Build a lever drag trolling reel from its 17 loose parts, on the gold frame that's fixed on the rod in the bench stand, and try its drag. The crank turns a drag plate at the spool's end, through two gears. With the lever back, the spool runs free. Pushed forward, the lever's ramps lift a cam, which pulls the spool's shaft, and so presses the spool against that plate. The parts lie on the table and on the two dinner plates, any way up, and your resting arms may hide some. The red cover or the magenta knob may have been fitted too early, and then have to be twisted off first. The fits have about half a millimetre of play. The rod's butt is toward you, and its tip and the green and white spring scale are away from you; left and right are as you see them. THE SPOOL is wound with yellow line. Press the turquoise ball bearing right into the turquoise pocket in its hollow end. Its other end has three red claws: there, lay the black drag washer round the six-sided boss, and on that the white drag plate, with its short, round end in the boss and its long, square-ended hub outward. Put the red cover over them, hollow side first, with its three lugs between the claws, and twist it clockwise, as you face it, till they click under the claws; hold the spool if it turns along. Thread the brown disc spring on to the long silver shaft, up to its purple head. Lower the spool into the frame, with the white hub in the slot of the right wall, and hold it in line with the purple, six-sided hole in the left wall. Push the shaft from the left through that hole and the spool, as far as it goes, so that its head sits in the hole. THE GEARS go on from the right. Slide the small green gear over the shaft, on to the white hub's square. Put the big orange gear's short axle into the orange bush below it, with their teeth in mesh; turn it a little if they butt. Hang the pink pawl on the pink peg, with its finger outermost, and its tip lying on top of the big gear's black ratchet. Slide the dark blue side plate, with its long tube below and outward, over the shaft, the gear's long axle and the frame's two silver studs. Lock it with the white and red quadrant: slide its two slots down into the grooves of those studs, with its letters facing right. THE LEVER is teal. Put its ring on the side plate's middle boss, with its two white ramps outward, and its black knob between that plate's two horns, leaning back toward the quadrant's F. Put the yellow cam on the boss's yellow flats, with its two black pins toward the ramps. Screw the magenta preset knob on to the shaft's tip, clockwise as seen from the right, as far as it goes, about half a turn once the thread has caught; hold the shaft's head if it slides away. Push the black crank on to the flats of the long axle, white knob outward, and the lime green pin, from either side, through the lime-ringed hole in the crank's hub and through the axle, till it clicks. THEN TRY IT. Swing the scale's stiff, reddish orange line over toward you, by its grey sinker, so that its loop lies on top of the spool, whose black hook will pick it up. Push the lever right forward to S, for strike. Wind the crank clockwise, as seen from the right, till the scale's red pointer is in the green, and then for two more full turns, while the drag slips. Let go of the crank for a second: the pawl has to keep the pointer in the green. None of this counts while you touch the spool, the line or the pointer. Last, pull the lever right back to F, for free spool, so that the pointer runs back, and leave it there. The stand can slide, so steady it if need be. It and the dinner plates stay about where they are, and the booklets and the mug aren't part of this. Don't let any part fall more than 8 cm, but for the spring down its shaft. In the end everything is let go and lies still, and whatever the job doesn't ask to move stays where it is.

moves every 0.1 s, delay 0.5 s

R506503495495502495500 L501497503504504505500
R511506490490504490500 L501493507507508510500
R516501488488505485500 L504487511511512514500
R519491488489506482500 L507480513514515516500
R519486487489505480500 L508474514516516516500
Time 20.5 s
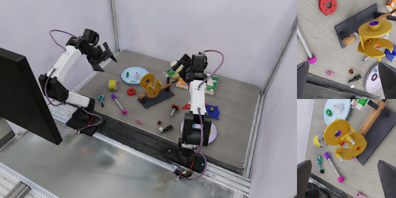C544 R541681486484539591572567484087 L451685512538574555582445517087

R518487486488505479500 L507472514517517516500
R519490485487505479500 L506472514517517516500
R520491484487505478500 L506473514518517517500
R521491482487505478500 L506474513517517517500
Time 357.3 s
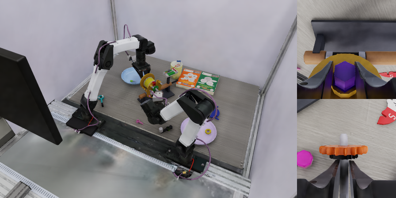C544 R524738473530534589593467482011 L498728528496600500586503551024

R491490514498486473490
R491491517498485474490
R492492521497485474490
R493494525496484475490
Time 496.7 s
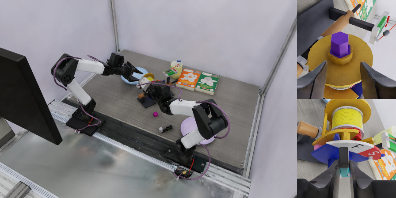C544 R504709487462523590562434543012 L493714525570553548547415525039

R500496501
R500496501
hold
hold
hold
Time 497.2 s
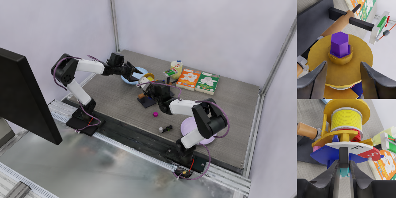C544 R504708487462522590563434542012 L493714525570553548547415525039

hold
R500500500
R499500501
hold
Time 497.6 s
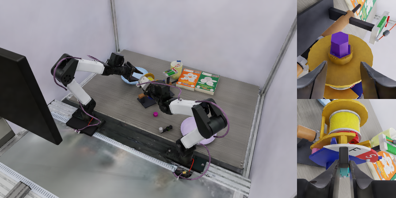C544 R504707487462521590563434541012 L493714525570553548547415525039

R498501502
R498502502
R498502502
R498502502
R498501502
R498501503
R498501503
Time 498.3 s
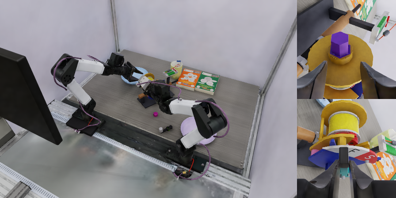C544 R504707488462520590563434541012 L493714525570553548547415525039

R498500503
R499500502
hold
hold
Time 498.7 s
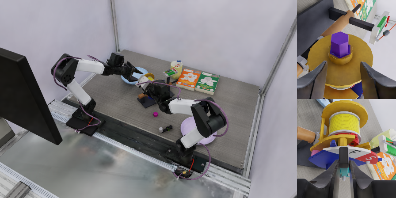C544 R504707488462521590563434541012 L493714525570553548547415525039

hold
R499500502
R499499503
R499499503
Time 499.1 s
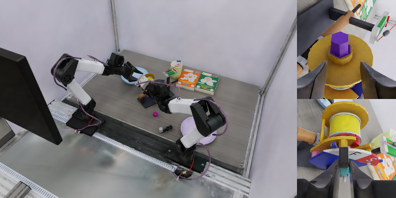C544 R503707489462521590563434542011 L493714525570553548547415525039

R500500502
R500500502
R500500502
R499500502
R500500502
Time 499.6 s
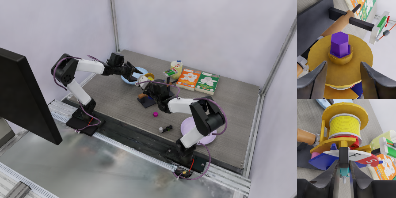C544 R503707489462521590563434542011 L493714525570553548547415525039

R499500503
R499500503
R500500502
hold
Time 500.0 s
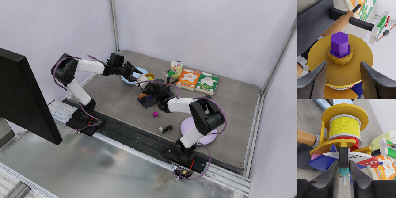C544 R502707490462521590563434541012 L493714525570553548547415525039

hold
hold
R500500501
R500500503
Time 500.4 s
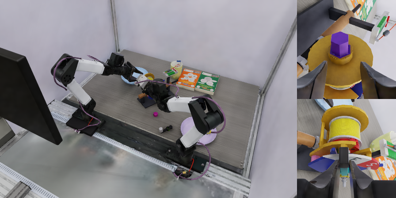C544 R502707491462521590563434542012 L493714525570553548547415525039

R499500503
R498500504
R497500503
R498500503
R499500502
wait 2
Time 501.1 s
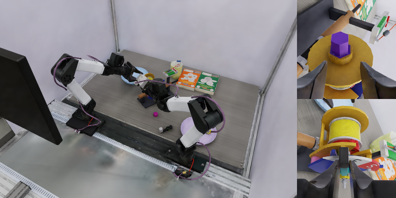C544 R501707491462521590563434542012 L493714525570553548547415525039

hold
R498501501501500499490
R498501501502501497490
R497502500503501495490
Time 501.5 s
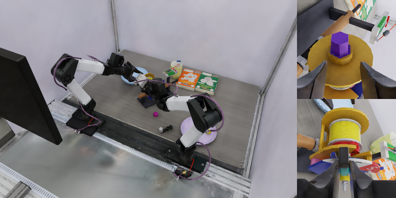C544 R501707492462521590563435541011 L493714525570553548547415525039

R499503499504501494490
R499504499504501493490
R499504498504500493490
R499504498504500494490
R500503498503500495490
R501503498503500496490
R501502498503500497490
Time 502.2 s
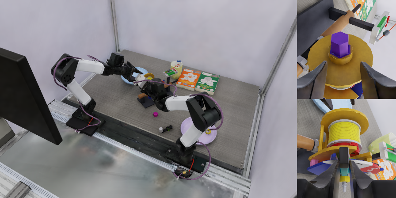C544 R500708492464520591562432540011 L493714525570553548547415525039

R501502499503500497490
R501502499502500497490
R502501499
R502501500
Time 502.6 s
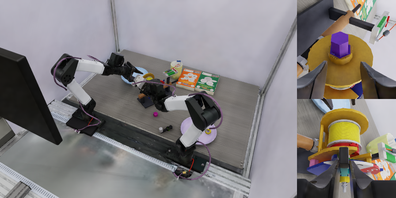C544 R500708492465520591560431539011 L493714525570553548547415525039

R502501500
R502501500
R502500500
R502500500500501500514
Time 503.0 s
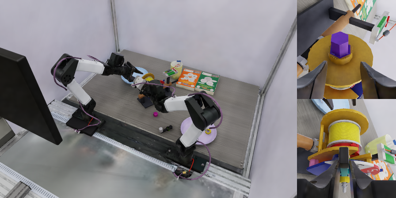C544 R500708492464519591559428538011 L493714525570553548547415525039

R502500500500501500513
R502500500500501500512
R501505499
R500507498497499501500
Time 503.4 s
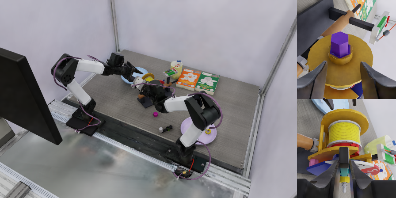C544 R500708492464519591558428538011 L493714525570553548547415525039

R500507498497499501500
R499507498497499500500
R498507497497499500500
R498507497497499500500
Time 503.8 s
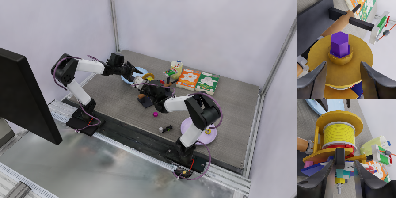C544 R500706493465516592558427535023 L493714525570553548547415525039

R499507498497499500500
R500506498
R499504499
hold
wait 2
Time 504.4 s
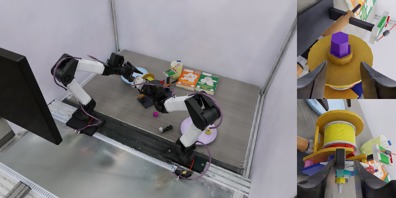C544 R501707493466518592558427536023 L493714525570553548547415525040

hold
hold
R510499489499504503500
R519500477497507505500
